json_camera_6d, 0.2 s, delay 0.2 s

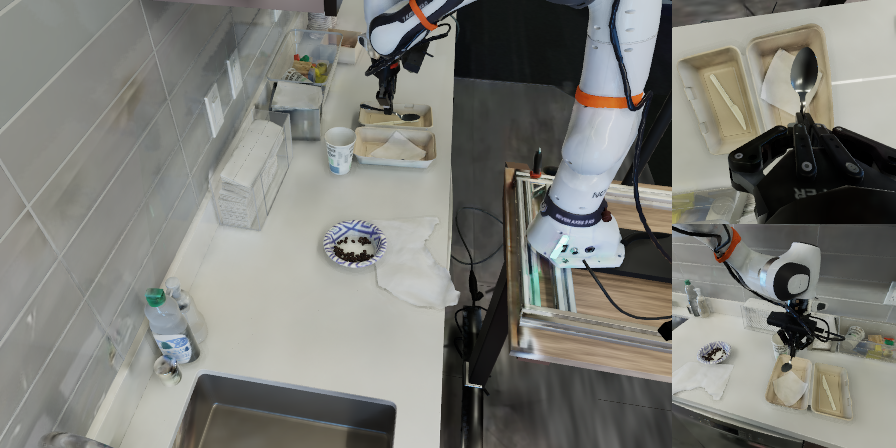R 145 -317 1425, 13 70 71, -31 70 -64, 7. Camera 994, 0 -68 -73
{"arm": {"position": [0.145, -0.317, 1.425], "rotation": [0.942, 0.139, -0.306, -0.311, 0.703, -0.639], "gripper": 0.007}}

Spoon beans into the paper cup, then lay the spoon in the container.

{"arm": {"position": [0.166, -0.252, 1.488], "rotation": [0.955, 0.086, -0.283, -0.257, 0.715, -0.650], "gripper": 0.000}}
